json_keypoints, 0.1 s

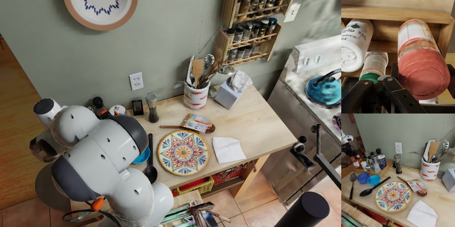R 450 231 161, 18 3 -98, -9 100 1, 56. Camera -236 -39 1126, 59 -18 -79, -29 -96 0
{"arm": {"points": [428.2, 227.6, 279.3, 453.6, 193.2, 161.0, 446.8, 268.9, 161.9]}}

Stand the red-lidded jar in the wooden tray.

{"arm": {"points": [434.7, 230.4, 284.8, 461.2, 200.4, 167.5, 457.2, 262.6, 167.3]}}
